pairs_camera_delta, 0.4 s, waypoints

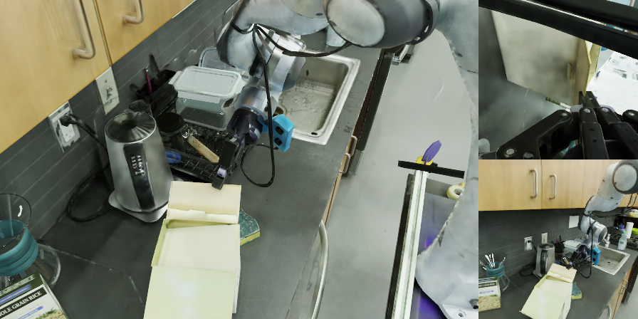R -43 50 831, -41 87 -27, -6 -32 -95, 2. Camera 801, 0 -72 -69

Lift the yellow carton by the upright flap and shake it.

position x=-1 y=+0 z=+1 rotation rx=+0.1 ry=-0.1 rz=+0.2 grip=+14
